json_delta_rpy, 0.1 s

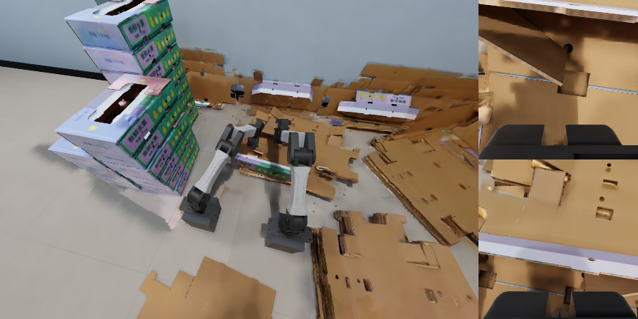R 564 -117 145, 68 5 -73, 6 -100 -1, 0. L 520 47 68, 37 3 -93, 3 -100 -2, 0. Camera -177 -25 959, 55 13 -83, 24 -97 0

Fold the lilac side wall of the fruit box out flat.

{"right": {"position": {"x": 11.6, "y": -0.9, "z": -0.9}, "rotation": {"roll": -0.1, "pitch": -0.7, "yaw": 0.2}}, "left": {"position": {"x": -0.1, "y": 0.4, "z": 0.0}}}
